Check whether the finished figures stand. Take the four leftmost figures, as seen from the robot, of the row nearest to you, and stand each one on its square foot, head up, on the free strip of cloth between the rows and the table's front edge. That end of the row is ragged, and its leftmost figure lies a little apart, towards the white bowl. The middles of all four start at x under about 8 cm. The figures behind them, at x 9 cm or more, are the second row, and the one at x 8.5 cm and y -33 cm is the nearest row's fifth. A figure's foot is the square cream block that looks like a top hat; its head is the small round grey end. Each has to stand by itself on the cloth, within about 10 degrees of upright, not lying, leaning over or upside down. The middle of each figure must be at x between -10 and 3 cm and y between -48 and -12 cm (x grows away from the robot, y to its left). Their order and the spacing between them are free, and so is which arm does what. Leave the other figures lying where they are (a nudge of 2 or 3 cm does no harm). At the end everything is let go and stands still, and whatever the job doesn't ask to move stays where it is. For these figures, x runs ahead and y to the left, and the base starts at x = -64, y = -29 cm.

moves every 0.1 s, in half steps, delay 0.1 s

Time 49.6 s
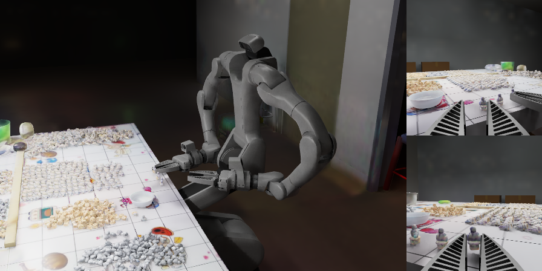C520 R447700668422496437437501578020e517649785 L487689635401499515515500599033e590633572 E500530

Re518502502
Re518502504
R508506501
R504502499
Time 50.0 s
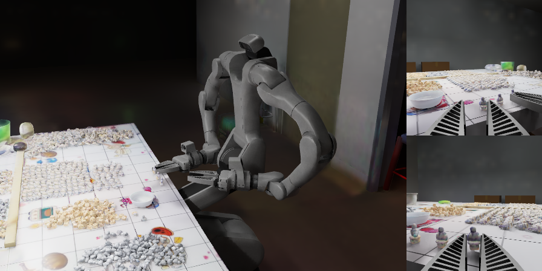C520 R447701669422496437437501578020e519650785 L487689635401499515515500599033e590633572 E500530

hold
hold
R501500498500498500514
R501500498500498500514
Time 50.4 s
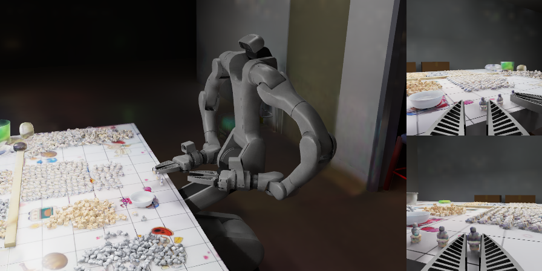C520 R447701668423496437437501577022e519650785 L487689635401499515515500599033e590633572 E500530

R497500501500500500509
hold
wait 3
R505478504503500499500
R510458508
